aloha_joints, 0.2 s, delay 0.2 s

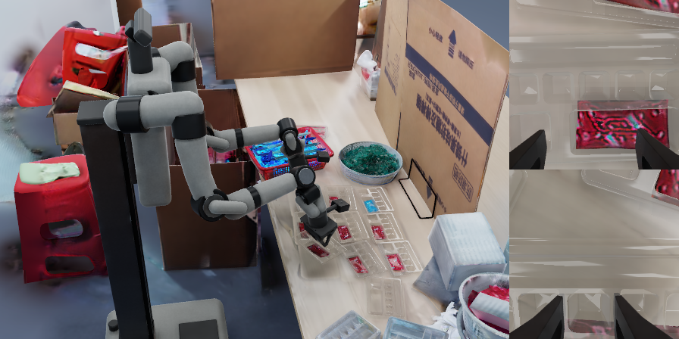R joints -7 18 -18 -100 -19 79 -38, 520 -178 83, 21 10 -97, 45 -89 0, 28. L joints 1 -11 -1 -94 -21 79 -11, 540 140 67, 30 -3 -95, -4 -100 2, 51. Torso joints 709. Base. Camera 101 -1495 1283, 13 82 -56, 99 -16 0
[0.023, -0.195, -0.019, -1.639, -0.368, 1.371, -0.199, 0.57, -0.115, 0.308, -0.310, -1.754, -0.326, 1.387, -0.662, 0.31, 0.709, 0.000, 0.000, 0.000]

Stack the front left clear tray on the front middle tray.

[-0.013, -0.223, 0.018, -1.533, -0.374, 1.313, -0.191, 0.58, -0.115, 0.308, -0.310, -1.754, -0.326, 1.387, -0.662, 0.28, 0.709, 0.000, 0.000, 0.000]
